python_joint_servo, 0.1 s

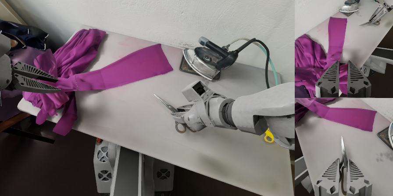R joints -76 -86 -1 -139 105 -64 -23, 217 -203 67, 28 26 -92, 63 -77 -3, 30. L joints 40 86 23 -129 -41 61 -58, 294 243 169, 17 -38 -91, -91 -42 0, 35. Base. Camera 75 -72 552, 39 -2 -92, -2 -100 2
right.servo_j([-1.319, -1.502, -0.018, -2.430, 1.833, -1.113, -0.401])
right.gripper.move(0.030)
left.servo_j([0.690, 1.503, 0.403, -2.246, -0.717, 1.070, -1.015])
left.gripper.move(0.035)
base.move(0.000, 0.000, 0.000)

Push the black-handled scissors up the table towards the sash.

right.servo_j([-1.019, -1.359, -0.288, -2.412, 1.896, -1.209, -0.560])
right.gripper.move(0.000)
left.gripper.move(0.036)
